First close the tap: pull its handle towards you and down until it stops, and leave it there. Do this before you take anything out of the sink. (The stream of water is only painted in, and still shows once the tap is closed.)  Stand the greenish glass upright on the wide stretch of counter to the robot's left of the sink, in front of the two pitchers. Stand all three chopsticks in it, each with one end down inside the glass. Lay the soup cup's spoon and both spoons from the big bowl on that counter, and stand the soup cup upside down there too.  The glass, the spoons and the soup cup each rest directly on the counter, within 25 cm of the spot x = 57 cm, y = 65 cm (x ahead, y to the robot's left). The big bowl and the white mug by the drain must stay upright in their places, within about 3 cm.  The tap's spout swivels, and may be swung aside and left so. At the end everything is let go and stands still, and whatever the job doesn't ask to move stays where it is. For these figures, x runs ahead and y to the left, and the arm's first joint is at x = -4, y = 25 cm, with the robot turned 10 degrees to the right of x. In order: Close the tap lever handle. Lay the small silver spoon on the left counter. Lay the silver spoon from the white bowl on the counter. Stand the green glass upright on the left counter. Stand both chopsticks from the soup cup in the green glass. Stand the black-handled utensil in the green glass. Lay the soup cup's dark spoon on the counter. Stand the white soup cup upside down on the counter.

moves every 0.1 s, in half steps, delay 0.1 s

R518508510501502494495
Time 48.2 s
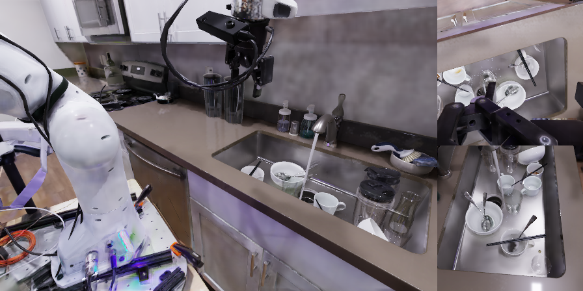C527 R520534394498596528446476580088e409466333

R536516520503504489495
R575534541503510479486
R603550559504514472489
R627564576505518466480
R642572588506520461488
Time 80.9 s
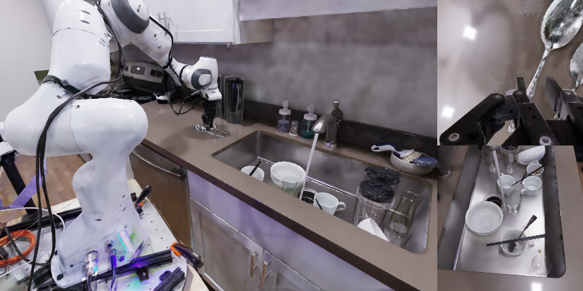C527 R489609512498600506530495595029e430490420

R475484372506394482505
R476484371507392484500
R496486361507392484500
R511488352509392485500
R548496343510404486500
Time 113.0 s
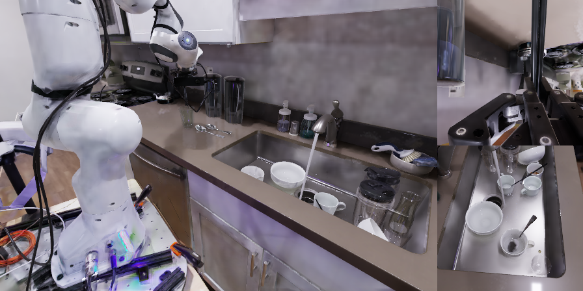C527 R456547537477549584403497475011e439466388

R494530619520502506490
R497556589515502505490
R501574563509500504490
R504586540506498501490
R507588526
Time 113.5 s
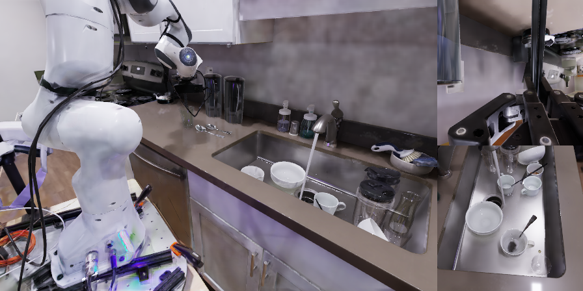C527 R454554551477540589403496477011e442473401

R509586518
R510584515
R508582514
R508580514
R508568514
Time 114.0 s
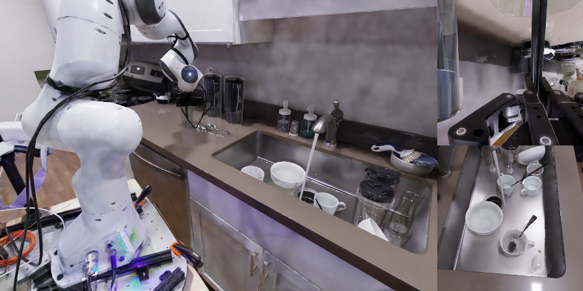C527 R454569552477540589403496476011e444478407

R507558515
R507536515
R506520513
R506508513
R506502513
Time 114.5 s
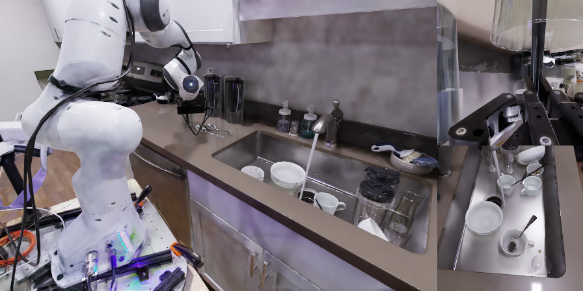C527 R454578552477540589403496476011e446482411

R505502511
R506504510
R505506508
R503508505
R500506504
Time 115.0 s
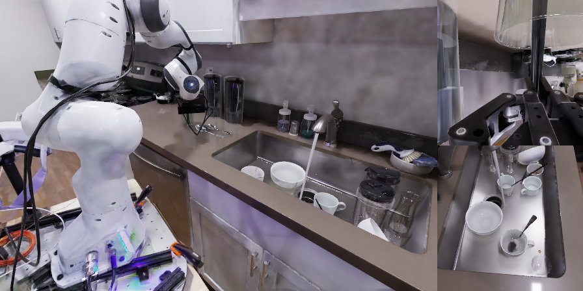C527 R454578553477539589403497476011e446482411

hold
hold
hold
hold
hold
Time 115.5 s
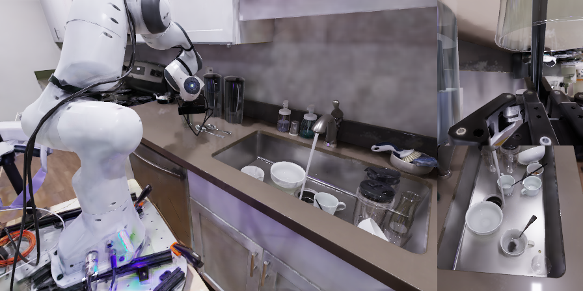C527 R454578554476539589403497476011e446483412

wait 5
R501498497500500500519
R501500497500500500519
R501500497500500500518
R501498497500500500509
hold
